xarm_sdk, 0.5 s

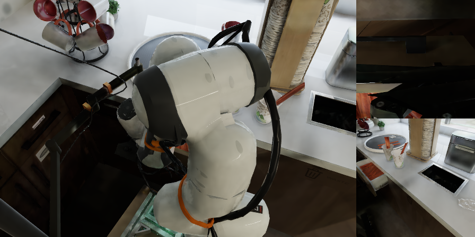R 221 321 -51, 27 2 -96, -7 100 0, 0. Camera -232 -59 855, 54 32 -78, 49 -87 -1
arm.set_servo_cartesian([221.5, 320.5, -50.5, -180.0, 15.6, -175.9])
arm.set_gripper_position(0)

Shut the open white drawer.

arm.set_servo_cartesian([310.5, 341.0, -53.0, -181.8, 27.2, -177.7])
arm.set_gripper_position(1)
